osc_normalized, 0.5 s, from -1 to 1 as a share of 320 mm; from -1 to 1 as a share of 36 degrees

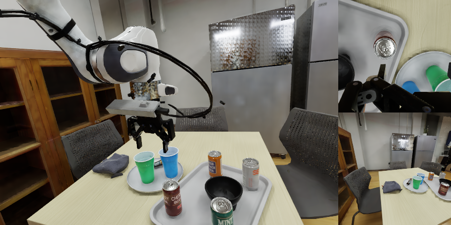R 421 -128 235, 4 7 -100, 9 99 8, 87. Camera -18 -347 464, 92 31 -23, 29 -95 -12

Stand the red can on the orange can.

[0.005, -0.059, -0.178, -0.051, 0.025, 0.004, -1.00]
